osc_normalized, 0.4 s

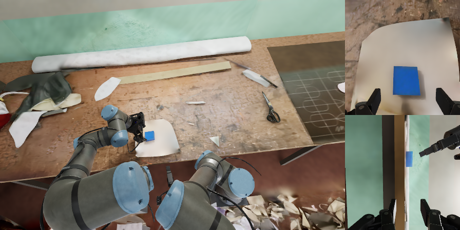R 131 24 6, 99 15 1, -1 0 100, 44. L 333 150 70, 4 -42 -91, -99 -10 0, 88. Camera -128 -5 1039, 51 -1 -86, -6 -100 -2

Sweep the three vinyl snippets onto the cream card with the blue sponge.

[0.000, 0.000, 0.000, 0.000, 0.000, 0.000, 0.00, 0.012, -0.017, -0.089, 0.000, -0.004, 0.000, -0.98]
